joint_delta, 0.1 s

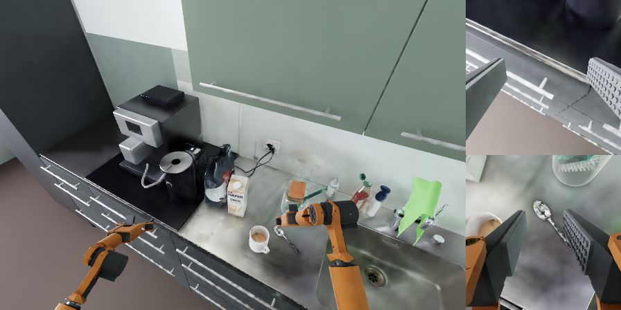R joints 116 -99 -94 -89 -10 87 4, 511 -197 355, 47 -1 -88, 0 -100 1, 36. L joints -81 -90 104 -101 16 46 -21, 558 380 283, 74 -1 -68, 1 -100 2, 73. Torso joints 240. Base. Camera 55 0 1098, 75 1 -66, 1 -100 0

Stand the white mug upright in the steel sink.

R539469498534485547505502 B500500500
